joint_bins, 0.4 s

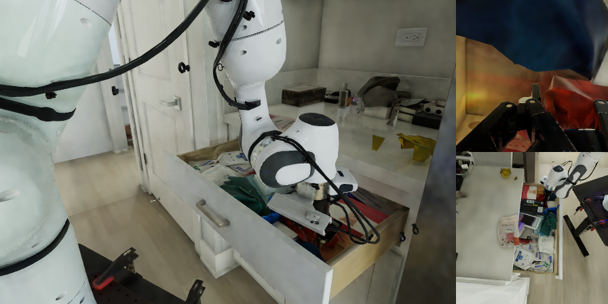R joints -31 30 2 -132 19 172 -33, 484 -270 -170, 18 -1 -98, 27 96 4, 43. Camera -122 -368 316, 81 45 -38, 48 -88 -3

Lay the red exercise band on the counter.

137 96 115 119 121 103 134 14
